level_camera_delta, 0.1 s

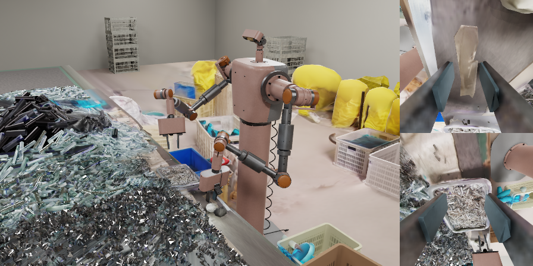R -145 737 1805, 7 97 -24, 97 0 25, 45. L 53 853 1449, -11 98 18, -84 0 -54, 30. Camera 844, 0 34 94, 100 0 0

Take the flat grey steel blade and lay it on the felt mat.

R500500500500500500501 L500500500500500500510
